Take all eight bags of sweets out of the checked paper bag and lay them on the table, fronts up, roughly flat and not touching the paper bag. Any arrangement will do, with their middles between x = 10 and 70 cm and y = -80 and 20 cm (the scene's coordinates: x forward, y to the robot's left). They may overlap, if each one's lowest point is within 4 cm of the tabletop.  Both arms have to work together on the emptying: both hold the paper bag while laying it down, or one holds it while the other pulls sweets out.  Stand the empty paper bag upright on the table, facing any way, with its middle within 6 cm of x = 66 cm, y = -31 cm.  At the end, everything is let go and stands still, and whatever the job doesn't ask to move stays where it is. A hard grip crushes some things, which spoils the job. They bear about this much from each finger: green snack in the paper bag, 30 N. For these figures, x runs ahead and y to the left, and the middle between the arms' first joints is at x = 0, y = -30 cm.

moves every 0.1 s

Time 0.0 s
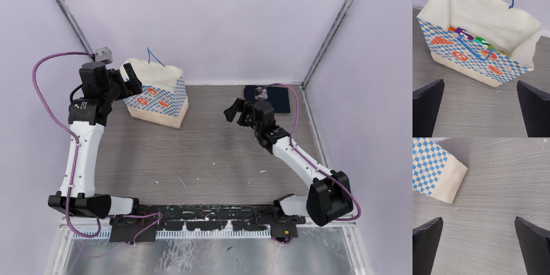C560 R522683388461536585584551516089 L424645390500541591598480509089

L488501508500502501462
L475502517501504502462
L466502523501505503473
L463499528503507504500
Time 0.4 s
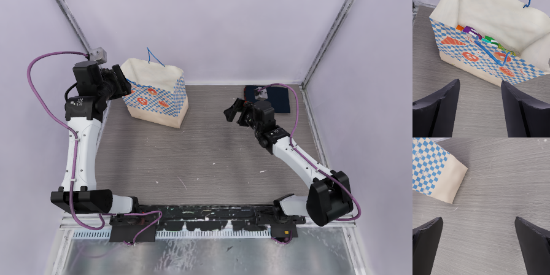C560 R522683388461536585584551516089 L415650394499545589598481511051

L468491530505510505500
L471483529508511505500
L470479529510511505500
L468481529510511505500
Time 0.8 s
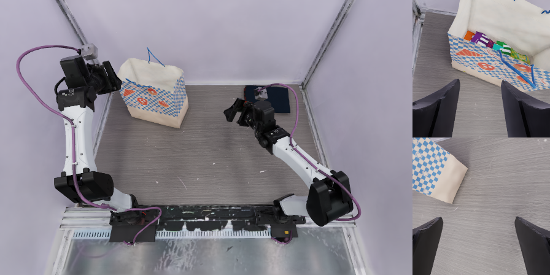C560 R522683388461536585584551516089 L404652402503545589598483505051

L469482528509511505500
L469485532508511506500
L471487533508512507500
L474489532508512507500
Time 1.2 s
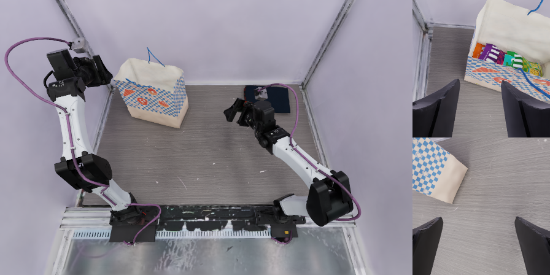C560 R522683388461536585584551516089 L393652411507543590599487498051

L483496534507512507500
L492501536507512507500
L499502536508512507500
L501497527508509506500
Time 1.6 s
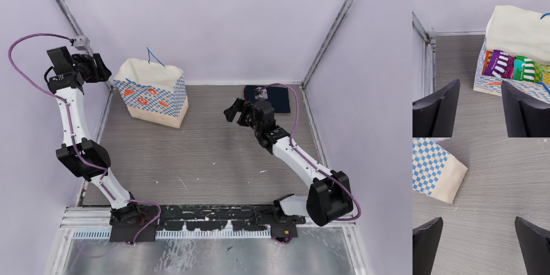C560 R522683388461536585584551516089 L389658421513543589599491490051

L504493524508508505500
L506488522509507505500
L507487522509507505500
L507490520508507504500
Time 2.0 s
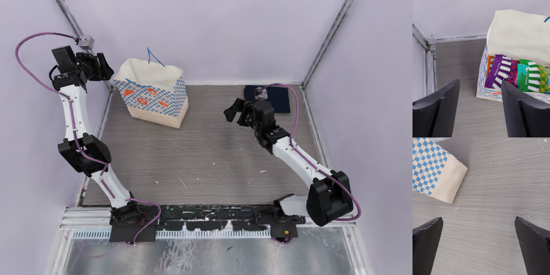C560 R522683388461536585584551516089 L390660426515542589599494486051

L506491518507506504500
L504490516507505503500
L504488514507505503500
L503487513507505503500
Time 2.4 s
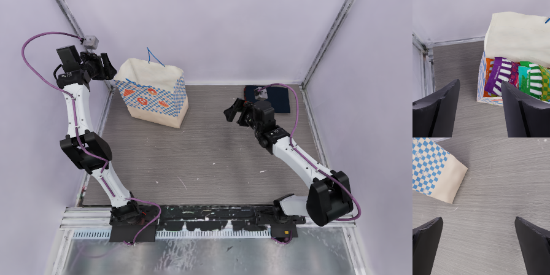C560 R522683388461536585584551516089 L391663430517542589598495483051

L504488513507505503500
L504488512506505503500
L504488510506504502500
L504486508506503502500
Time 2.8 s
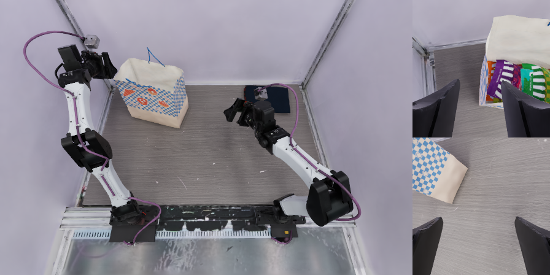C560 R522683388461536585584551516089 L391663432518541589598496482051

L503486505505503502500
L502486505506503502500
L502486504505503502500
L502486504505503501500
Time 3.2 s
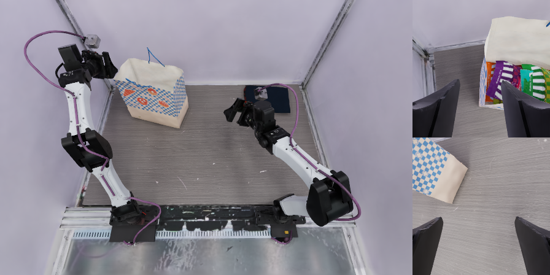C560 R522683388461536585584551516089 L391662432519540590598497481051

L502487504505502501500
L501491503504502501500
L501497502
hold
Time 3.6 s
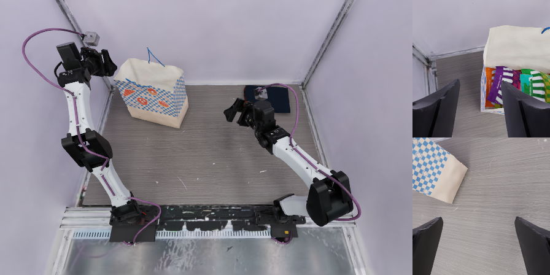C560 R522683388461536585584551516089 L392659433520537591598499479051

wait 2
L500502499
L500502499
L500502499
L500502499
L500502499
L500502499
L500502499
L500502499
L500502499
L499502499
hold
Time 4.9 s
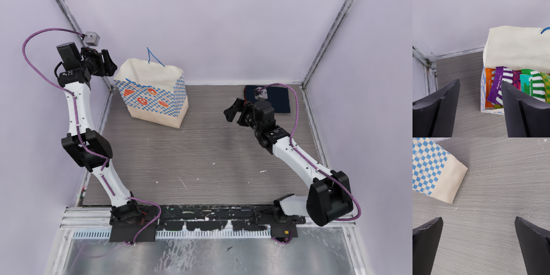C560 R522683388461536585584551516089 L392659434520537591598499478051

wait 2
L505514506493500501500
L509526512488500502500
L508527512487499502500
L507534512487499503500
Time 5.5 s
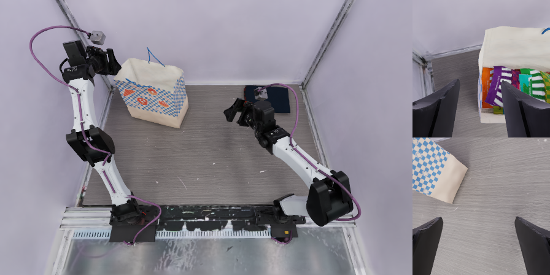C560 R522683388461536585584551516089 L396664438522543588597499476051

L501535507487497502500
L496523505492497503500
L493518507495497502500
L493515506497497502500
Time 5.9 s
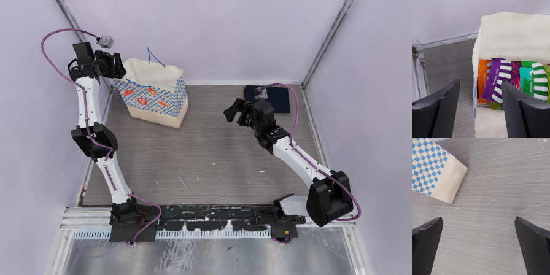C560 R522683388461536585584551516089 L397673440521551584597497477051

L494513508499498502500
L495509507
L495510508
L494512509
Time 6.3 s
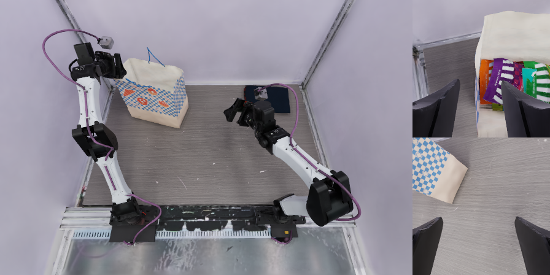C560 R522683388461536585584551516089 L396674441521551584597498477051

L494515509
L494516509
L495517509
L495516509
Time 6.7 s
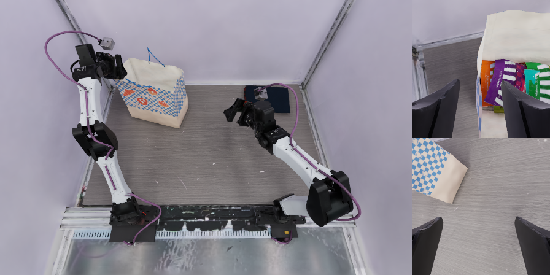C560 R522683388461536585584551516089 L396677442521551584597498477051

L495513508
L495510507
L495508505
L495507504
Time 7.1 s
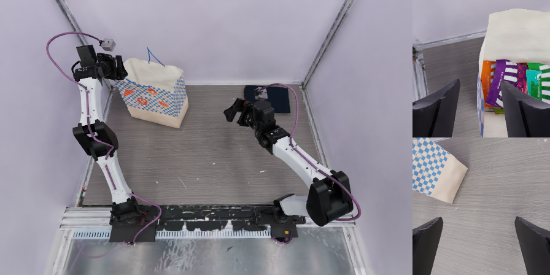C560 R522683388461536585584551516089 L396678443521551584597498477051

L496506504
L496506504
L497506504
L497506502
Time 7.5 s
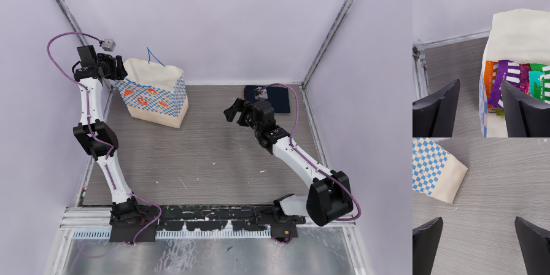C560 R522683388461536585584551516089 L395680443519551584598498478051

L498503501
L499497500
L500497500
L501497500
L501497500
L500497500
L500497500
L500497500
L501497500
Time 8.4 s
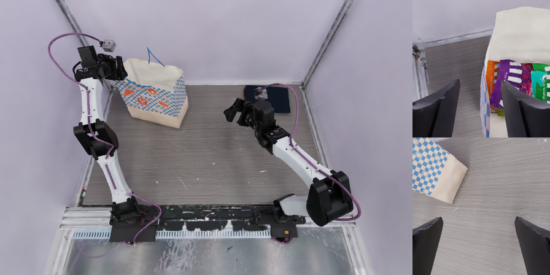C560 R522683388461536585584551516089 L394680444519552584598499479051

L500498500
L500499499
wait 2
L501503499
L501506499
L501509499
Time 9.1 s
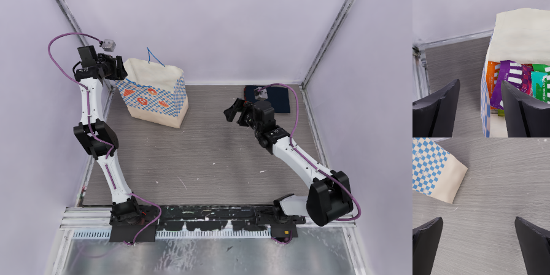C560 R522683388461536585584551516089 L394680444519551584598499479051

L501511499
L501511497
L501512495
L502513494496500499500
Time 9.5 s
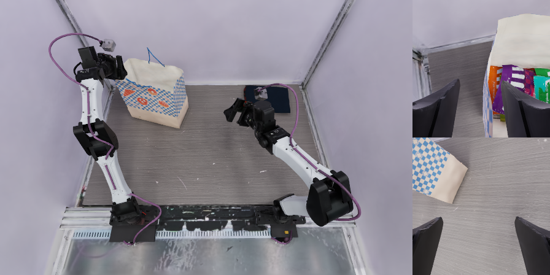C560 R522683388461536585584551516089 L394680446518548586598501479051

L502513493496500499500
L502513493495500499500
L502513493495500499500
L502513493495500498500
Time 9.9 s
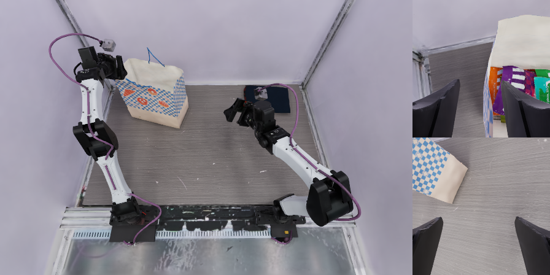C560 R522683388461536585584551516089 L394679446518547586598501479051

L502513493495500498500
L501513493494500498500
L502513493494500498500
L503513493494500498500
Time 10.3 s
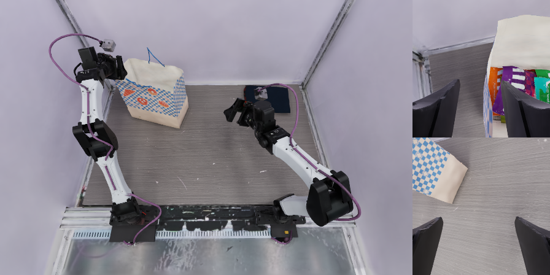C560 R522683388461536585584551516089 L394679446518547586598502479051

R497493499501500496462 L503507494494500498460
R495485497501500492462 L503502494494500498460
R493477497503500488473 L500501495495500499461
R492468498505500486500 L494499499498499500488
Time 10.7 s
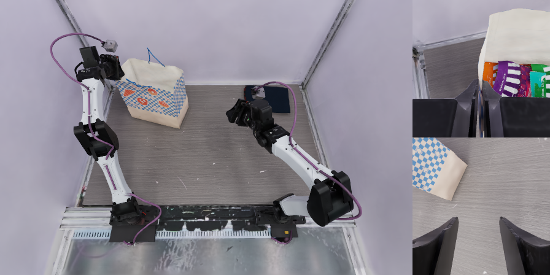C560 R519681386462538584587547518051 L396680444519551584598500478004

R494468498505501484500 L496498501499499499495
R497473498504501483500 L498498501
R498478498503502482500 L505495487500497500500
R499481498502502482500 L511493474501495501500
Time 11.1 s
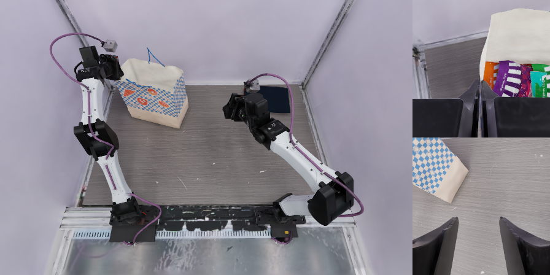C560 R516672385466539586591535521051 L395680443517551584598501479003

R501487498501502485500 L512493473500494501499
R501485498501502485500 L516489467500493501499
R501483498502503485500 L524486468501495502499
R500485499502502487500 L524486473502497502499
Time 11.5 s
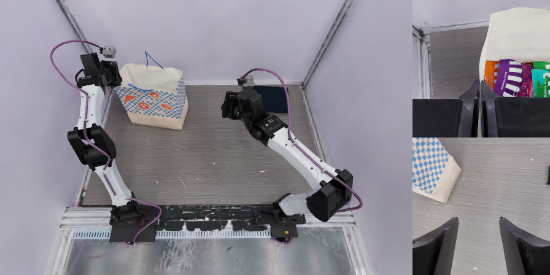C560 R513668384470541586595524521051 L396681433508553584599502490003

R496482499503502487500 L529484468502497502499
R495481499503503486500 L532482468504498503499
R495483500502503488500 L527482473505499502499
R489483501503503489500 L528481469505498502498
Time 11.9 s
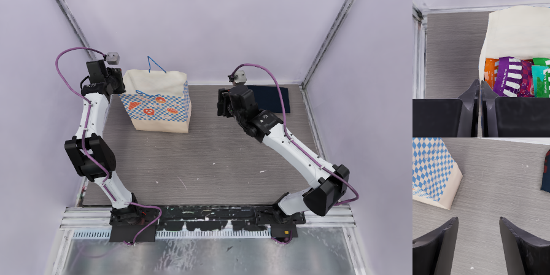C560 R509663384474542587596514522051 L401681423502555583600502497003

R487485503502505489500 L527481469505498502498
R488487503502504490500 L522481474506498503498
R483490505502505492500 L524480470506498502498
R483494506502506494500 L525480468506497503498
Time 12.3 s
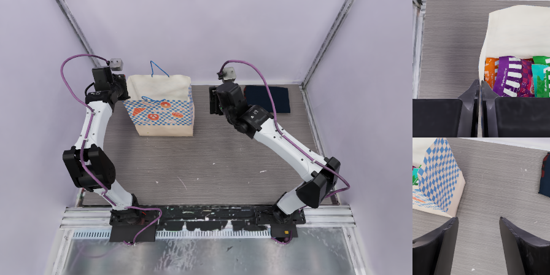C560 R503661385478543588597507521051 L406681413496556583600503503003

R486494506502506496500 L521480474507498503498
R483496506502506498500 L522480472506498503498
R485496506502507500500 L521480476507499502498
R484493507502507502500 L519480476507498502498
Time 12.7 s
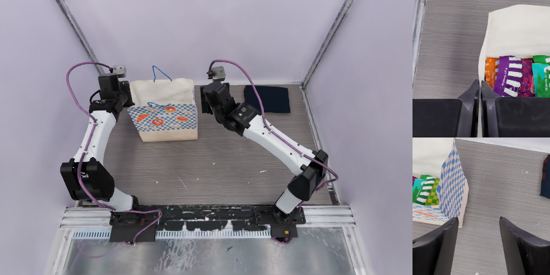C560 R496662386481543588598504519051 L410681404490556582599503510003

R489493505502506502500 L516479483507500502498
R492494504502505502500 L515480486507500503498
R494494503502505501500 L514480489507501503498
R492493503502505502500 L513480489507501503498
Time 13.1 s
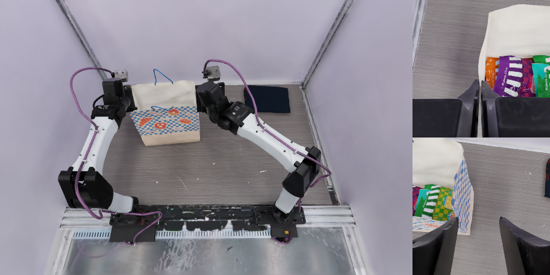C560 R492662388482542589598505517051 L413681398486556582599504514003

R491493503502505502500 L513480490507502502498
R493495503501504501500 L512480492507502502498
R495495503501504501500 L512480493507503502498
R496494503501504501500 L512480493507503503498
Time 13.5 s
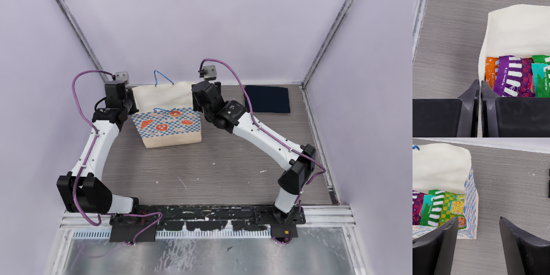C560 R489662389483542589599506516051 L414680395484556581599504517003

R495495502501504501500 L512480493507503503498
R496495501501504501500 L511481495507503502498
R498495501501504501500 L510481498507504502498
R500495500501503500500 L509481501507505502498
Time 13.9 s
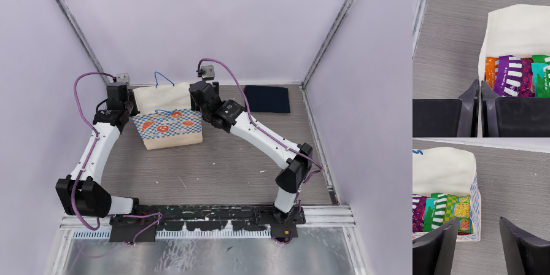C560 R488662389484542589599507515051 L415680393483556581598504518003

R502494500502503500500 L508481502507505502498
R501494500502503500500 L508481502507505502498
R501494500502503500500 L508481502507505502498
R501494500 L507482502507505502498
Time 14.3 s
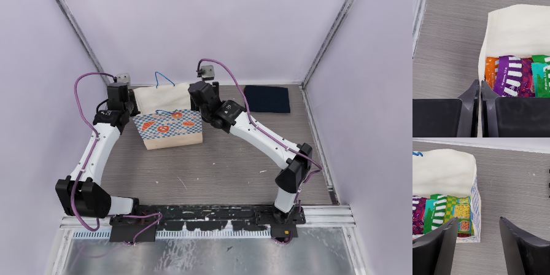C560 R488661389485541590599506514051 L416680392483556581598504517003

R501496501 L506483503507504502498
R501499501 L503485504506503502498
L500487506506502501498
L498489506505501501498
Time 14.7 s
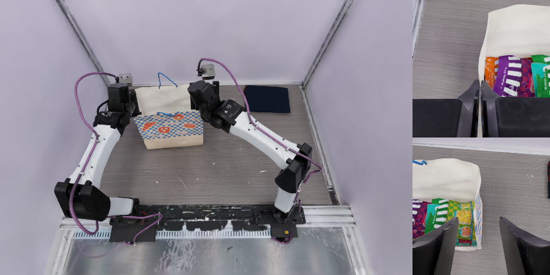C560 R488660389486540590599506512051 L418678392486554583599505513003

L497490506505500500498
L496491505504499500498
L496491504504498500498
L497492503503498500498
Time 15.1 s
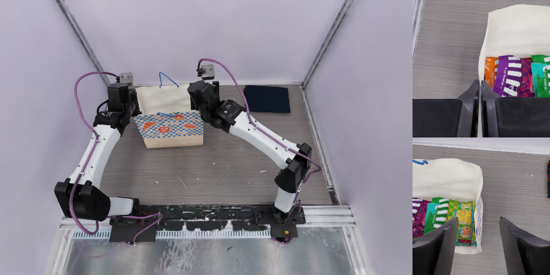C560 R488660389487541590599506512051 L419678392487553584599506511003

L497493503503498500498
L498493503503498499498
R498511510496499499500 L498493503503498499498
R496521519492498498500 L498493503503498499498
R496524520492498498500 L498493503503498499498
R498530519491498498500 L498493503503498499498
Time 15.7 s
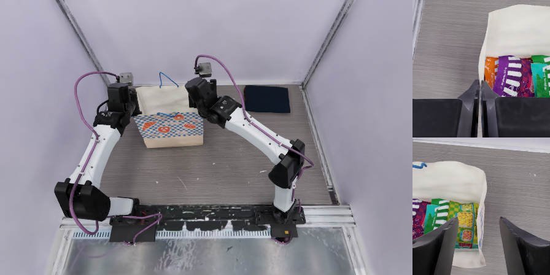C560 R486665394487545589599505512051 L419678392487553584599506511003

R500529514491497498500 L498494503503498499498
R498523511493497500500 L498494502
R498517510495497501500 L498495502
R499515507496498501500 L498496501
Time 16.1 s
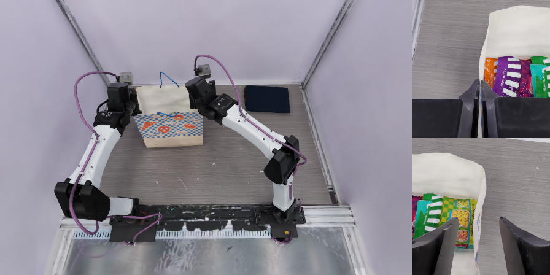C560 R486672397487550585599504513051 L419677393487552584599505512003

R498513505498498501500 L498496501
R499513504 L498496501
R499515504 L498496501
R500518504 L498496501
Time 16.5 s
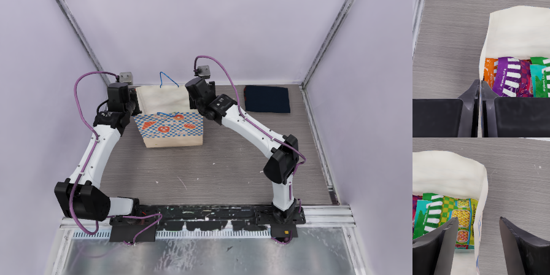C560 R486674398487551585599504513051 L419677393487552584599505512003

R500518504 L498497501
R501514505 L499497501
R501510505 L499497501
R501507504 L499497501
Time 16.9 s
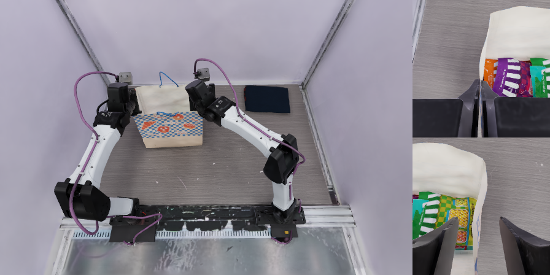C560 R486677398487551585599504513051 L418677393486552584599505513003

R501506503 L500497501
R501506502 L501497501
R502506502 L501497501
R502507502 L501498501
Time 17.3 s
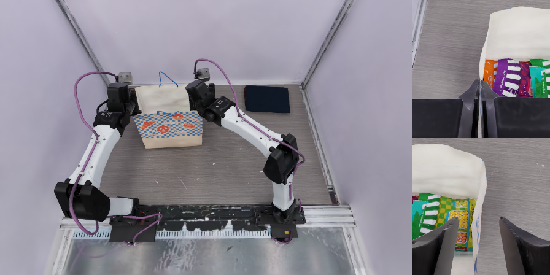C560 R485678398486551585599504513051 L418677393486552584599506513003

R502505501 L501498501
L501498501
R500497500 L501498501
R500496499 L501498501
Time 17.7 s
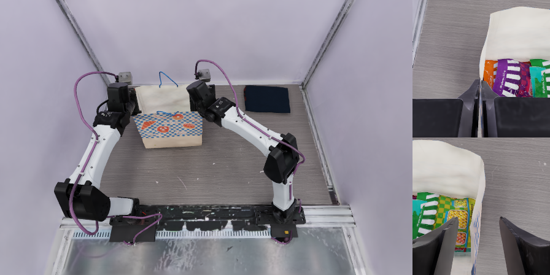C560 R486679399486552584599505514051 L418677393486552584599506513003

R501496499 L501498501
R501496499 L501498501
R501497499 L501498501
R501497499
R502497499
R501497499
R501497499
R501497499
R501497499
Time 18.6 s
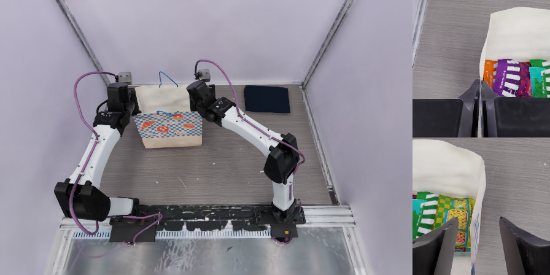C560 R486679399485552584599505514051 L418677393486552584599505513003

R501497500
hold
hold
hold
hold
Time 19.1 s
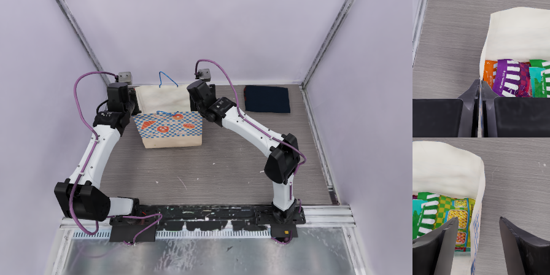C560 R486678399485552584599505514051 L418677393486551585599505513003

R500500500499500500460
R500500500499500500460
R500500500499500500467
R502500501500501499493
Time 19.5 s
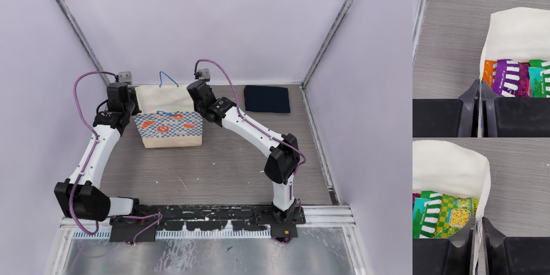C560 R485678398483552584599506516008 L418676393486551585599505513003

R504500501
R505500502
R505500502
R505500502
R505500502500502498507
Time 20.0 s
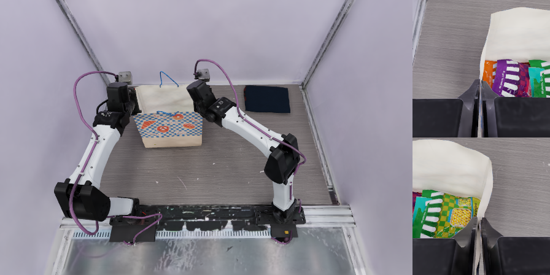C560 R484678398483552584598506516006 L418676393487551585599505512003

R505500502
R504500503
R504501503 L499502499
R509501503501508501500 L504497512499505503499
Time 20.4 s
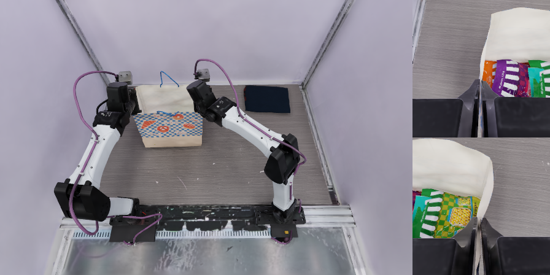C560 R485678398483553583598506516006 L419676393487551585599505512003

R515501502501513504500 L510492524499510505499
R523502501501517507500 L518485533499514508499
R530503499502520508500 L527484536500517509499
R535504495502520510500 L534483531500516509499
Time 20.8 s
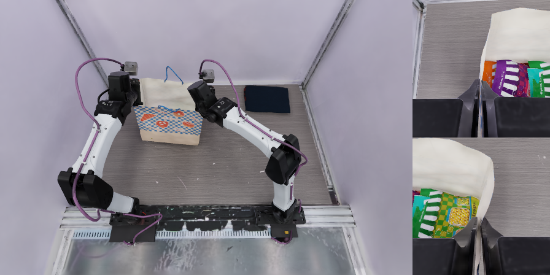C560 R488678398489552585599512505006 L423670402493550586599513500003

R538505492502519511500 L538483527501516510499
R537506491503518512500 L540482522501515511499
R536507491504517513500 L540482519502514512499
R535508490505517514500 L540481514503512513499
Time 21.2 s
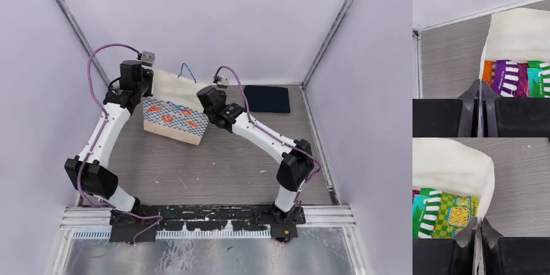C560 R498678395497550587597523490006 L436663409502548588596523485003

R533510489505516514500 L540481511503512513499
R532511488505516515500 L540482508504511514499
R530513487506515515500 L541482506504511514499
R529515487506515515500 L541483502505510515499
